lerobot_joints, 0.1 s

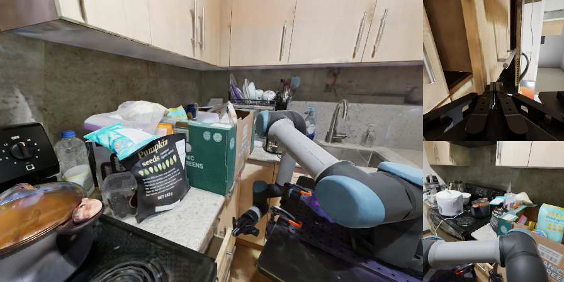R joints -227 -13 96 -72 -39 -5, 433 16 270, 14 98 13, -99 13 8, 1. Camera 220 575 885, 50 -81 -31, -85 -53 1
{"j1.pos": -226.6, "j2.pos": -12.7, "j3.pos": 96.3, "j4.pos": -71.9, "j5.pos": -39.0, "j6.pos": -4.5, "grip.pos": 1}

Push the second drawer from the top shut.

{"j1.pos": -226.0, "j2.pos": -12.0, "j3.pos": 96.5, "j4.pos": -67.6, "j5.pos": -29.0, "j6.pos": -15.5, "grip.pos": 0}
